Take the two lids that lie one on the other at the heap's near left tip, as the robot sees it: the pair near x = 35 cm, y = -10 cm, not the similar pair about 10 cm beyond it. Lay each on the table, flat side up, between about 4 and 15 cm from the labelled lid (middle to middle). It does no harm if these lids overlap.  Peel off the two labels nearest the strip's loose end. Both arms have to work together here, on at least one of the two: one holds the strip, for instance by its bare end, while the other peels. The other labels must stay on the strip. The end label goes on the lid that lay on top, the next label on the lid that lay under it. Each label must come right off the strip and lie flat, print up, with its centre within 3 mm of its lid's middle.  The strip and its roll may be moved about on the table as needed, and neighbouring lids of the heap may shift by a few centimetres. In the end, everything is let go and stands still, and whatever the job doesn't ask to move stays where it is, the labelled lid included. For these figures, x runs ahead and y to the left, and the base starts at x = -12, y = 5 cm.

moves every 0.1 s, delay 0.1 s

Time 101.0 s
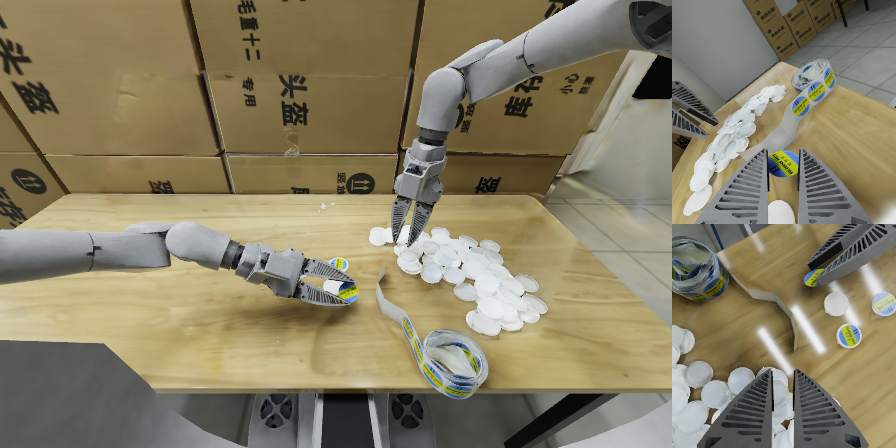C538 R541612376491599487413498550027e589500320 L506623347590543503479551417040e391535295 E500539

L492505512487486494500
L492505512487486494500e496510490
L492505513487485494500e496510489
L492507509487486493500
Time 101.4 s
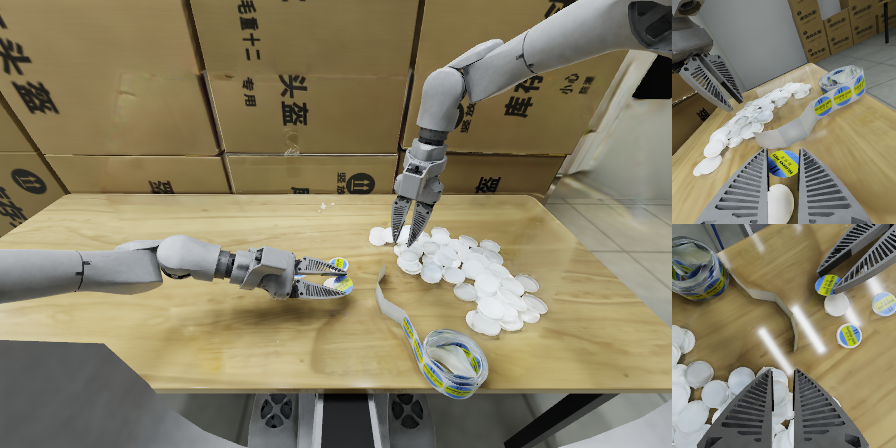C538 R541612376491599487413498550027e588500320 L503624353592536515501535406040e389538292 E500539

Re497493500 L492506510487486493500
Re496493500 L492506512487486494500
L493506511488487495500
L494505509491489495500
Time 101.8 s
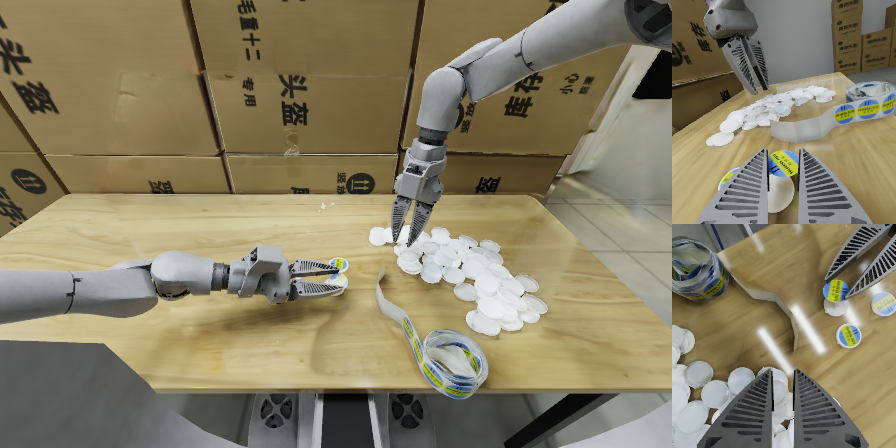C538 R541612376491599487413498550027e587499320 L501625358591531526522517404040e388540289 E500539

L495504507493491496500
L497503504496495498500
L498502503496495498500
L497502505495494497500
